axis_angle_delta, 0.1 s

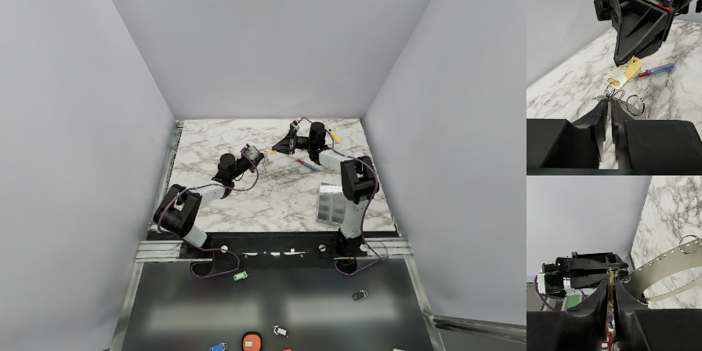R 401 -12 209, 17 98 -7, 17 -10 -98, 3. L 372 49 189, 64 -76 -1, -76 -64 -14, 4. Camera -169 50 952, 50 -1 -87, -1 -100 0

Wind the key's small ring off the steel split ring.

right position: 0.2 -0.1 -0.3; rotation: -0.52 0.85 0.03 0.3; gripper: 0.0
left position: -0.1 0.1 -0.4; rotation: -0.88 0.47 -0.05 9.7; gripper: 0.0
